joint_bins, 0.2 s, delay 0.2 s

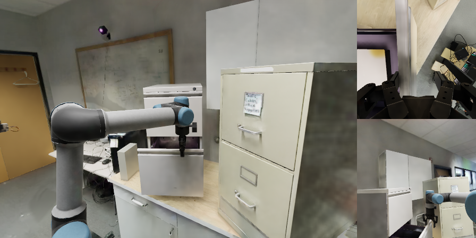R joints -203 -80 84 -95 -88 40, 577 -86 339, 3 3 -100, -89 -45 -4, 58. Camera -200 -565 749, 82 52 -24, 53 -85 -4

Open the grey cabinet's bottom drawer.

120 120 136 129 128 120 174
